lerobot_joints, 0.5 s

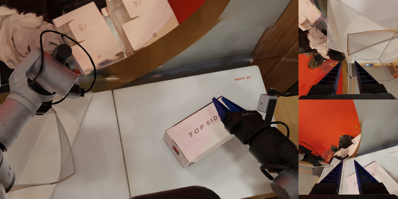R joints 25 -50 -7 -139 -48 25 -50, 379 -243 283, 88 35 -33, 9 -79 -60, 37. L joints -82 41 -77 -57 68 83 145, 508 280 165, 9 34 -94, -99 10 -6, 44. Camera 130 -2 1168, 31 -6 -95, -18 -98 0
{"right_j1.pos": 24.7, "right_j2.pos": -49.9, "right_j3.pos": -6.8, "right_j4.pos": -139.2, "right_j5.pos": -47.8, "right_j6.pos": 25.3, "right_j7.pos": -49.7, "right_grip.pos": 36, "left_j1.pos": -82.1, "left_j2.pos": 40.8, "left_j3.pos": -77.4, "left_j4.pos": -57.3, "left_j5.pos": 67.6, "left_j6.pos": 83.4, "left_j7.pos": 144.7, "left_grip.pos": 43}

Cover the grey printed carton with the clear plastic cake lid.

{"right_j1.pos": 24.7, "right_j2.pos": -49.9, "right_j3.pos": -6.8, "right_j4.pos": -139.2, "right_j5.pos": -47.8, "right_j6.pos": 25.3, "right_j7.pos": -49.7, "right_grip.pos": 35, "left_j1.pos": -82.8, "left_j2.pos": 39.9, "left_j3.pos": -82.2, "left_j4.pos": -54.5, "left_j5.pos": 70.6, "left_j6.pos": 79.5, "left_j7.pos": 145.1, "left_grip.pos": 43}
